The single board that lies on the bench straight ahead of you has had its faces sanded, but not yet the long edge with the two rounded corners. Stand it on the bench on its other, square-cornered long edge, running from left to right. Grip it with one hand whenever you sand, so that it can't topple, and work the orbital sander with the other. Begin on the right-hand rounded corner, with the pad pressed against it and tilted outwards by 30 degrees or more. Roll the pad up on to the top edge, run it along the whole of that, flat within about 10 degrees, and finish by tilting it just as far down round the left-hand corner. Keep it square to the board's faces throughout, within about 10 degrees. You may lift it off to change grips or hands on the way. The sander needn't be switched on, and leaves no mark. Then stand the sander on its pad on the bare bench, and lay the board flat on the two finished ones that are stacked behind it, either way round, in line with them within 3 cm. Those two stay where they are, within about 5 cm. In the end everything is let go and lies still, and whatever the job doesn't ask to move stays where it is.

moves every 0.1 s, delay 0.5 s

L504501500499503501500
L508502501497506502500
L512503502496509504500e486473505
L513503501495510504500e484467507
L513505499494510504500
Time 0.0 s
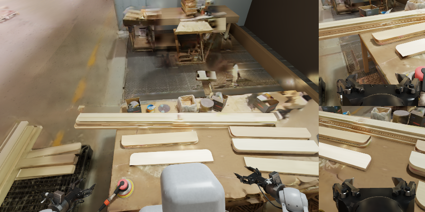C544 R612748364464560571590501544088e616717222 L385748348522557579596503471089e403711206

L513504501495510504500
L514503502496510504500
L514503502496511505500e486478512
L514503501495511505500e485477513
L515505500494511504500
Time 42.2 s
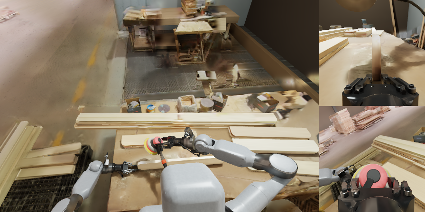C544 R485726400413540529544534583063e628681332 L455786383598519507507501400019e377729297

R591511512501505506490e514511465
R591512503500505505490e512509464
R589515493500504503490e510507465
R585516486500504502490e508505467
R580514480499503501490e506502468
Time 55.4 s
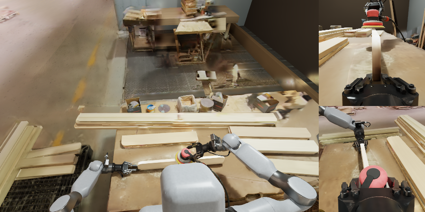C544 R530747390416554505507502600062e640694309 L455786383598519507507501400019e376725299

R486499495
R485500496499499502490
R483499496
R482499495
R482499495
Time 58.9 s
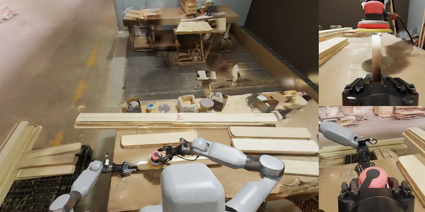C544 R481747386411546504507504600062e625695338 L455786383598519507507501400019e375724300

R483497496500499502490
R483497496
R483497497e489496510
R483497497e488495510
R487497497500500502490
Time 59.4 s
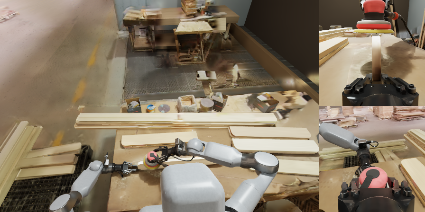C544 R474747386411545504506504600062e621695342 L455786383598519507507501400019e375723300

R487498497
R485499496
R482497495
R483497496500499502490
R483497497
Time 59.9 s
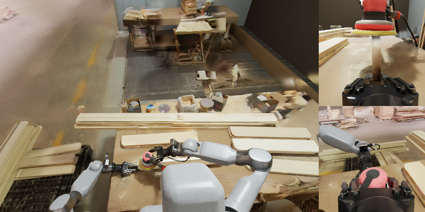C544 R467747385410544504506504600062e616695347 L455786383598519507507501400019e375723300

R483497497e487496509
R482497496e486495510
R486497497501499502490
R490498497
R492499498
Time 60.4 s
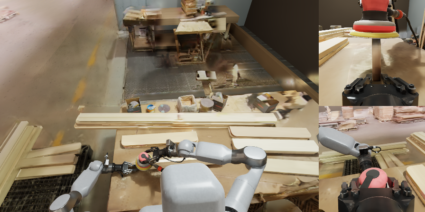C544 R460747385410543504507505600062e612696351 L455786383598519507507501400019e375723300

R492501497500499498490
R492503497501499495490
R492506497501499493490
R494508498501499493490
R493509498501500490490
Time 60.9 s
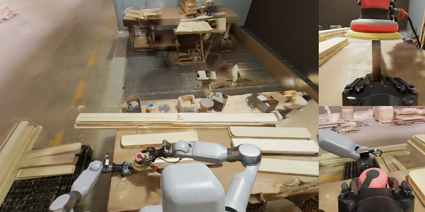C544 R454747384409542504507504600062e607695355 L455786383598519507507501400019e375723300

R493511498501500487490
R493511498502499486490
R493511498502499486490e470467509
R494512498502500486490e467461507
R496512499502500487490
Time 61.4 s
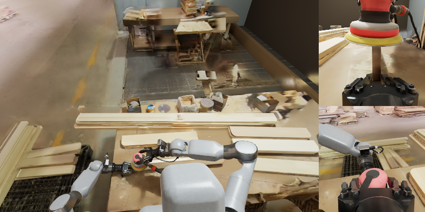C544 R451748384414551504507503600062e602691358 L455786383598519507507501400019e375723300

R499510499501500491490
R499511500501500491490e476471499
R499512500501500490490e469464497
R499512500501499490490
R501511500501500490490
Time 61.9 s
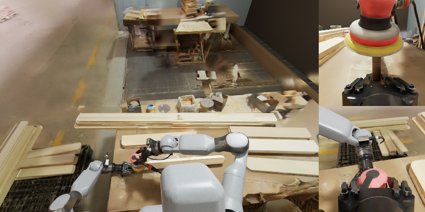C544 R446750383428569505507499600062e588677363 L455786383598519507507501400019e375723300

R501512501501500490490e472473494
R501512500501500491490e469469490
R503511501501500492490
R503510501501500492490
R503511501500500491490e473480490
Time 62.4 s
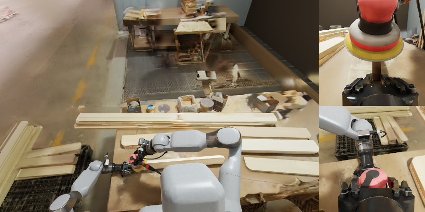C544 R444752383438578506507497600062e576664363 L455786383598519507507501400019e375723300

R503512501501500490490e468477487
R504511502501500492490
R504510502501500492490
R504511502500501491490e473487489
R503511502501500490490e471487488
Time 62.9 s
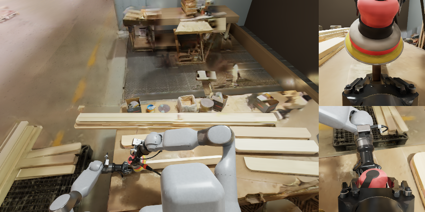C544 R442754383448585507506496600062e564654360 L455786383598519507507501400019e375723300

R504510502501500492490
R505508502501501495490
R506507502
R506507502
R506507502
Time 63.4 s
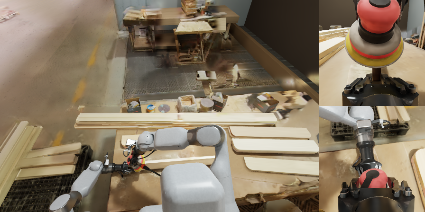C544 R441756383459591507505494600062e551647356 L455786383598519507507501400019e375723300

R506507502
R506506502
R506506502
R506506502
R506506502
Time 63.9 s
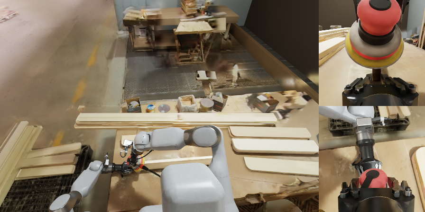C544 R440756383463593508505493600062e549647356 L455786383598519507507501400019e375723300

R506506502
R506506502
R506506502
R506506502
R502498501499500507490
R499490501498500515490
R501476498497500519490
R501466494498500520490e546497497
R508473482499500516490e542495493
R517486473500500511490
R520494469499500509490
R520495469499499509490
R521494470500499509490
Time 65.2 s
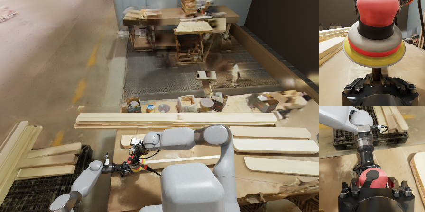C544 R441751383445583506507497600062e562649357 L455786383598519507507501400019e375723300

R521494470499500510490
R511494480499500507490
R511503486500500505490
R516510488501500506490
R522516484499500506490
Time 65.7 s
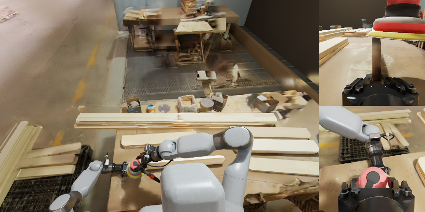C544 R451747370431572507508498600062e582650353 L455786383598519507507501400019e375723300

R519520487499500506490
R516522493500500505490
R517525496500501503490
R516524495499501503490
R515524495499500504490e516525501
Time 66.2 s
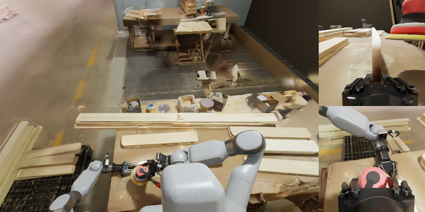C544 R460751361424565507509499600062e595655351 L455786383598519507507501400019e375723300

R509518497500500503490e511521502
R503512500
R500509501
R502511502
R503510502
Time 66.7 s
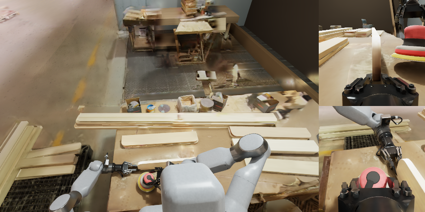C544 R471765357421561507509499600062e603665351 L455786383598519507507501400019e375723300

R505509502
R505509503500501498526
R505509503500501498526
R504506501499500499523
R500500500500500500507
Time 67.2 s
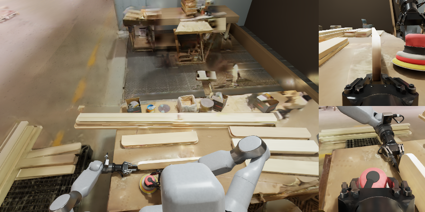C544 R471769356418557507508499600062e605671352 L455786383598519507507501400019e375723300

hold
hold
hold
R503485499
R506470499
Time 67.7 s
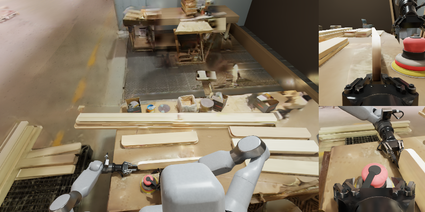C544 R472771356420559508509500600087e605672352 L455786383598519507507501400019e375723300

R505460501
R504459500
R502475500
R499491500
hold
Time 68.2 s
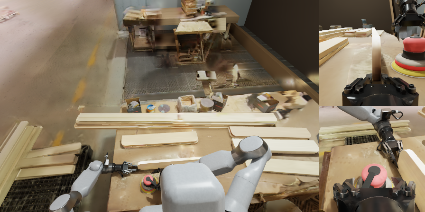C544 R474768356420560508509500600087e606670350 L455786383598519507507501400019e375723300

hold
hold
R500499501500499501500e502502499
R498495503501496502500e506507499
R498491509502494502500e510513497
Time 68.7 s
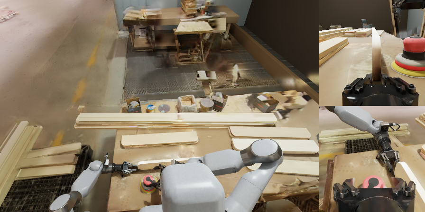C544 R475756356420559508509499600087e612663343 L455786383598519507507501400019e375723300

R500489514503493502500e514518496
R506489521504492502500e518523493
R514492527504491501500e520526491
R524496535504493499500e521528488
R536501541504495496500e522528485
R547505544503498493500e522527482
R556509546501500491500e521525481
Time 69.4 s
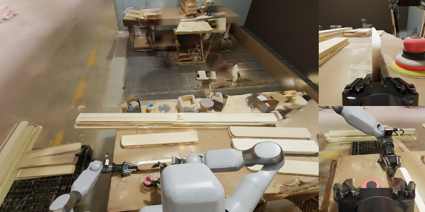C544 R474753358418557502500497600087e616668342 L455786383598519507507501400019e375723300

R562511542500502491500e519523480
R566513538499504490500e517520479
R564512530497505490500e514516480
R556510524496506492500e511512483
R545508516497505494500e508508486
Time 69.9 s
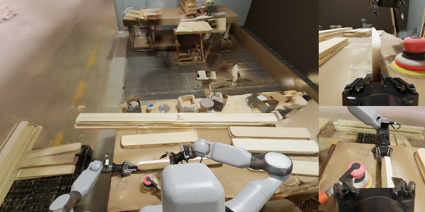C544 R490752372422562494486491599087e626681334 L455786383598519507507501400019e375723300

R528505509498503496500e505505491
R511501504e502502497
R503500501
R502501500
R502501500
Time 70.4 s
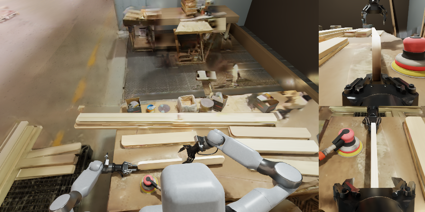C544 R524759388434575495490498600087e634691324 L455786383598519507507501400019e375723300

R502501500
hold
hold
hold
hold
hold
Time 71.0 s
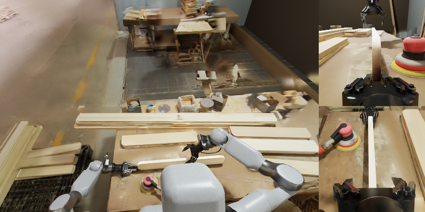C544 R529760389436577495492500600087e635692323 L455786383598519507507501400019e375723300

R497504499500500500460
R494508499500500500460
R492512497500500500469
R492514497500499500488
R493512497
R496510498
R498510499
R499507499500500500460
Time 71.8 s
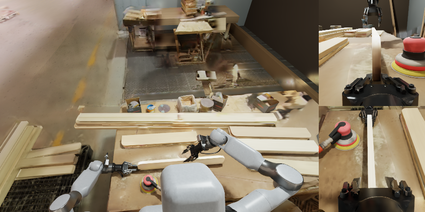C544 R528762389436577496493499600052e635692323 L455786383598519507507501400019e375723300

R499503499500500500460
R499501500500500500467
R499501500500500500482
R499501500500500500481
R499500500500500500481
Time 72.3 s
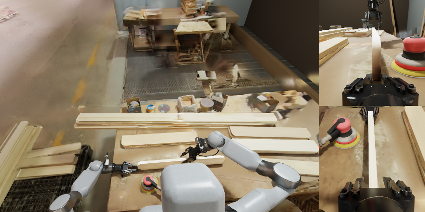C544 R526767389436577495492500600040e634693324 L455786383598519507507501400019e375723300

L500500500500500500532
L500500500500500500532
L500499500500500500527
L500500500500500500510
hold
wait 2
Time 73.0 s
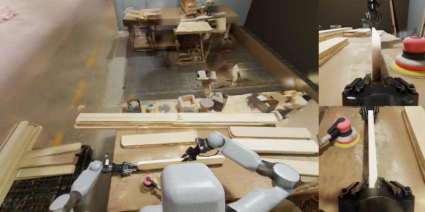C544 R526767389436577495492500600019e634694324 L455786383598519507507501400031e375723300

hold
R499496500 L494498500
R499491500 L488497499
R500486500 L484497500
R499483500 L485497500
R498482501 L487497500
R498485502 L489497501
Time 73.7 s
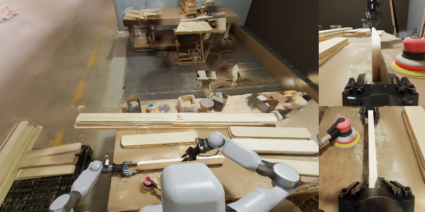C544 R526767389436577495493500600019e634693324 L455786383598519507507500400050e375723300

R499484502 L489494501500498500500
R499481501 L489491500500497500500
R499479502 L488490499500497500500
R499479501 L489490499500497500500
R499480501 L489490499500497500500
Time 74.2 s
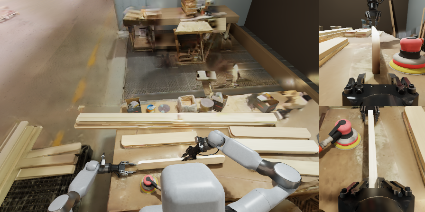C544 R526764388437577495493500600019e634692324 L449785382598519507507500400050e375722299

R498479501 L489490499500497500500
R499481502 L492492499500497500500
R499487501 L496496500
R499492501
R499493501
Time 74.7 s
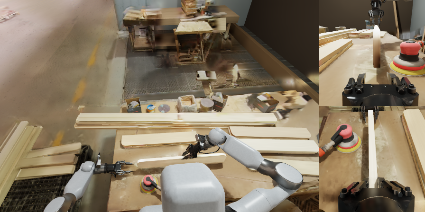C544 R526758388437577495493501600019e634691324 L443781382597519511512500401050e373719295

R499493501
R499493501
R500495501
R500497500
hold
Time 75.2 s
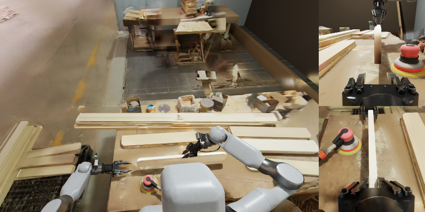C544 R526754388437577495492500600019e634690324 L440778382597519514515500401050e372717293

hold
hold
hold
R495501506503500501490
R490502512507500501490
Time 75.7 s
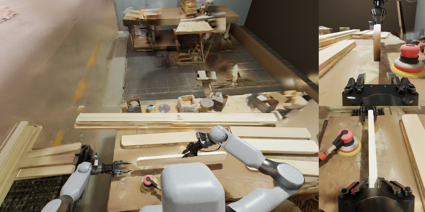C544 R526753389436577495493500600019e634690323 L440778382597519514515500401050e372717293

R483504519512500501490
R477505523516499501490
R483504515511499501490
R483504515510499501490
R479505524515500501490
R483503517511500501490
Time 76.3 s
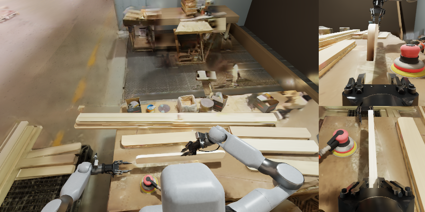C544 R524753392436576500493495600019e634690324 L440778382597519515515500401050e372717293

R482504514511499501490
R478504524516500502490
R483504516511500501490
R483505514510499501490
R479505524515500501490
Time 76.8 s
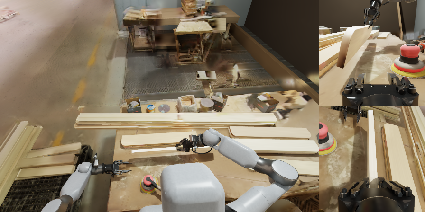C544 R515754404435573520493468595019e632692328 L440778382597519514515500401050e372717293

R483505518511500501490
R483506516511500501490
R480505524516500501490
R483504517511499501490
R483505517511500501490e487500514
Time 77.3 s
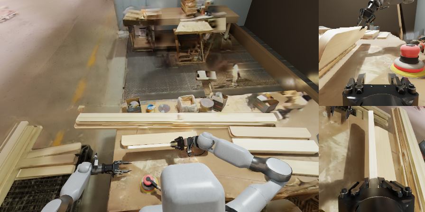C544 R506755415433565536494447585019e629694333 L440778382597519514515500401050e372717293

R481503525516501501490e483501517
R484502518512500501490
R486505514510499501490
R488508516511500501490
R489508512509500501490
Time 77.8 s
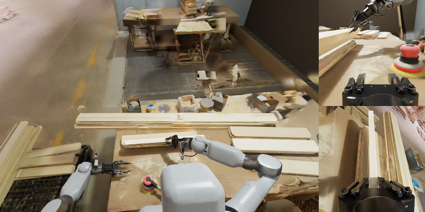C544 R497757424433555549495430572019e624697339 L440778382597519514515500401050e372717293

R493510507507500500490e489497509
R496509506506500500490e490494509
R497508505505499500490
R497504505505500500490
R498504503504500500490
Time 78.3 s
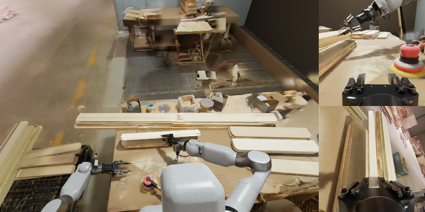C544 R491759434432543560496417556019e618700346 L440778382597519514515500401050e372717293

R498504501503499500490e495495505
R499504501e494493505
R499502502503500500490
R498502502503500501490
R498504501503500500490
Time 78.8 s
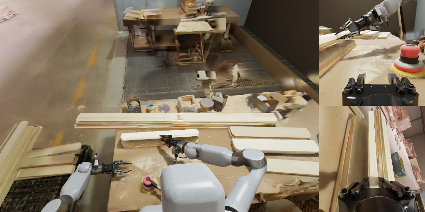C544 R489763436432538563497413549019e614700349 L440778382597519514515500401050e372717293

R499504500e495496504
R499502500e496495503
hold
hold
hold
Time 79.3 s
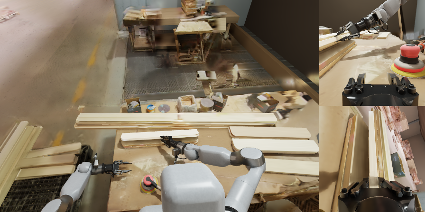C544 R489765436432536564497412547019e613699350 L440778382597519514515500401050e372717293

hold
R499501500501500500521
R500501499500500500521
R500501499500500500518
R500501499500500500505
hold
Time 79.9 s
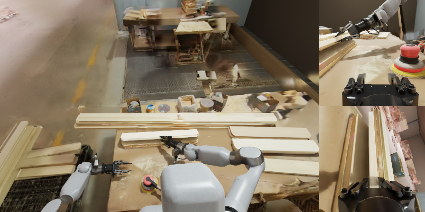C544 R489766437432535564497411546019e612698351 L440778382597519514515500401050e372717293

hold
hold
R501506493
R501511487
R502514482
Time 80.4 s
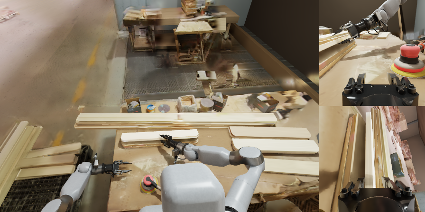C544 R489766437432535565497411545040e612698351 L440778382597519514515500401050e372717293

R503511482
R503501478e505491497
R505498474e507486495
R503496482
R509484481
R517470476
R511478482
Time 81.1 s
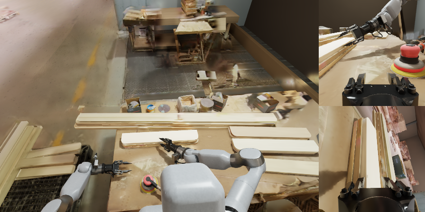C544 R489769430432534565498410544040e614699350 L440778382597519514515500401050e372717293

R502496491
R501505498
R502504500
R502504500
R502503500
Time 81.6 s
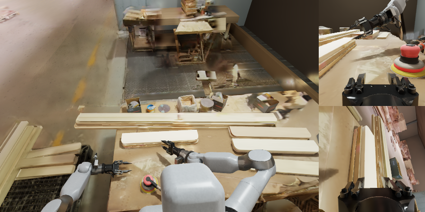C544 R492759419432534565498410544040e619693344 L440778382597519514515500401050e372717293

R501502500
hold
hold
hold
hold
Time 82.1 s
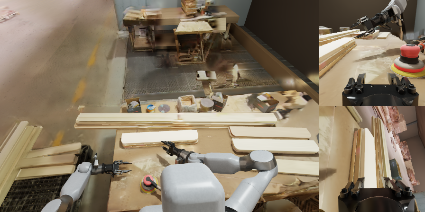C544 R492759418432534564497411545040e621692343 L440778382597519514515500401050e372717293

hold
hold
hold
hold
hold
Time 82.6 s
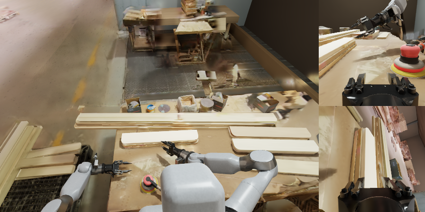C544 R493759418432535565497411545040e621692343 L440778382597519514515500401050e372717293

hold
hold
hold
hold
hold
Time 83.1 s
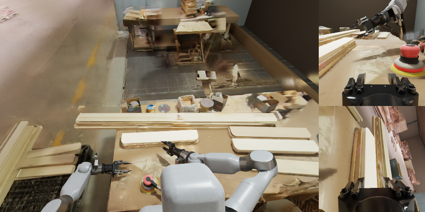C544 R493760418432535565497411545040e621692343 L440778382597519515515500401050e372717293

done
